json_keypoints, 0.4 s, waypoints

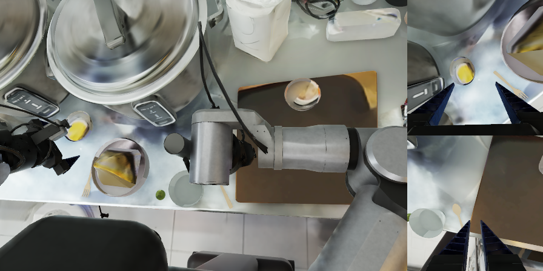R 301 -86 95, 16 4 -99, 28 -96 1, 26. L 350 411 97, 42 -8 -90, -78 -55 -31, 102. Camera 158 -197 851, 26 24 -93, 6 -97 -23
{"right": {"points": [281.4, -90.4, 213.1, 294.5, -64.2, 94.5, 307.3, -107.9, 95.0]}, "left": {"points": [299.4, 421.4, 205.1, 302.3, 377.8, 77.8, 397.1, 444.8, 115.5]}}

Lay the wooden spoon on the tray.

{"right": {"points": [237.6, -53.2, 199.0, 245.2, -24.9, 80.4, 264.6, -66.0, 80.6]}, "left": {"points": [299.3, 421.5, 205.1, 301.5, 377.4, 77.6, 397.4, 445.1, 115.5]}}
